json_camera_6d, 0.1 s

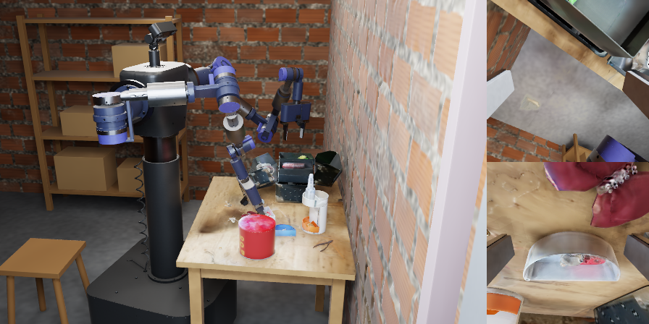R 72 214 1983, 39 82 42, -27 -33 90, 90. L 247 -126 2307, -5 93 36, -88 13 -46, 90. Camera 909, 0 -94 -34
{"right": {"position": [0.072, 0.214, 1.983], "rotation": [-0.882, 0.461, -0.094, -0.271, -0.333, 0.903], "gripper": 0.090}, "left": {"position": [0.247, -0.126, 2.307], "rotation": [0.478, 0.342, -0.809, -0.877, 0.133, -0.462], "gripper": 0.090}}

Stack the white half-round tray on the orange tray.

{"right": {"position": [0.072, 0.219, 1.987], "rotation": [-0.884, 0.458, -0.088, -0.264, -0.335, 0.905], "gripper": 0.090}, "left": {"position": [0.247, -0.126, 2.307], "rotation": [0.478, 0.343, -0.809, -0.877, 0.133, -0.462], "gripper": 0.090}}
